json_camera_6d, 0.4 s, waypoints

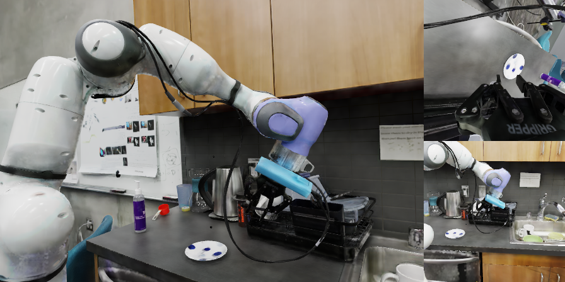R 123 205 722, -40 87 27, -86 -46 20, 40. Camera 387, -5 -100 -2
{"arm": {"position": [0.123, 0.205, 0.722], "rotation": [-0.304, 0.156, -0.940, -0.865, -0.459, 0.204], "gripper": 0.040}}

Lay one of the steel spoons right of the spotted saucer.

{"arm": {"position": [0.183, 0.139, 0.698], "rotation": [0.127, 0.014, -0.992, -0.981, -0.144, -0.128], "gripper": 0.040}}
